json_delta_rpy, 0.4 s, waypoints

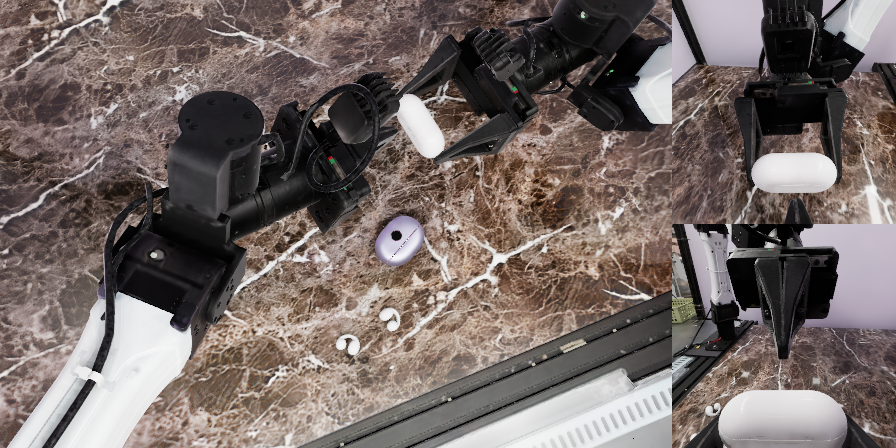R 299 -62 179, -16 99 0, 99 16 -2, 68. L 292 -12 215, 15 -92 -37, -99 -16 1, 0. Camera 135 98 757, 18 -7 -98, -37 -93 0

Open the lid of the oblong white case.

{"right": {"position": {"x": -0.1, "y": -0.1, "z": 0.0}, "grip": 0.29}, "left": {"position": {"x": 0.6, "y": -2.0, "z": -4.2}, "rotation": {"roll": 0.3, "pitch": 0.3, "yaw": -0.1}}}
